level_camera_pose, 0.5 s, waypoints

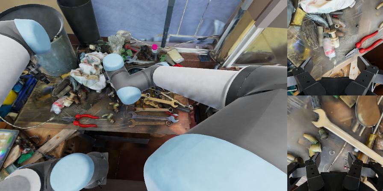R -105 628 324, 0 100 0, 87 0 49, 55. L -435 443 325, 0 100 0, 80 0 -61, 85. Camera 706, 2 88 48, 100 -3 0
R474657331500600500587500549055 L391611331500600500580500439085

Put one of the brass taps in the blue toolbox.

R461664324500600499581500558055
